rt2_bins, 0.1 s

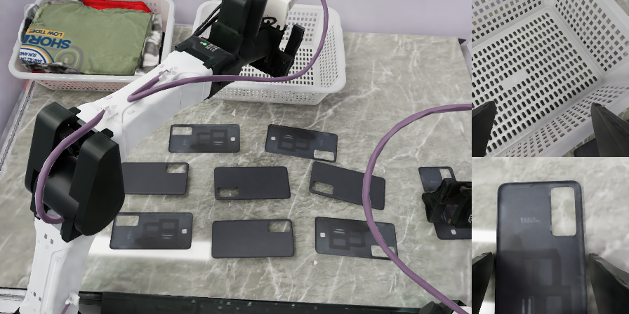R 271 -435 20, 86 1 -51, 0 -100 -2, 85. L 526 -65 173, 71 -54 -44, -60 -80 1, 85. Camera 9 12 702, 46 0 -89, 1 -100 0

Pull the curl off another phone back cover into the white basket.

0 128 129 133 124 129 130 0 112 113 126 126 125 114 1
